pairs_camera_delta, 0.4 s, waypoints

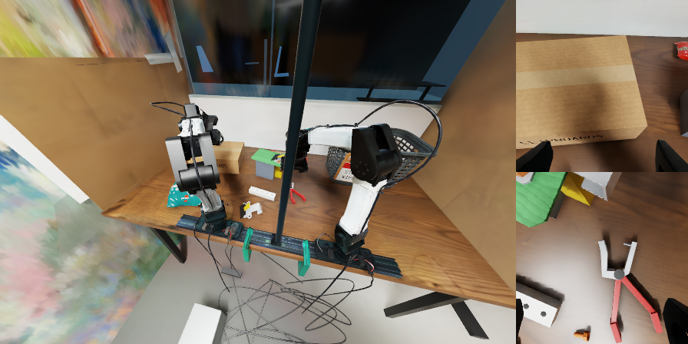R 171 -8 765, -8 52 85, 100 8 5, 96. L -217 -169 753, 17 -6 98, 98 13 -16, 69. Camera 621, 0 -78 -63

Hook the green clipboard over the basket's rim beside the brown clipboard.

R: position x=-51 y=-83 z=+38 rotation rx=-4.1 ry=+13.5 rz=+18.2 grip=+1 | L: position x=+0 y=+0 z=+0 rotation rx=-0.1 ry=+0.0 rz=+0.0 grip=+1
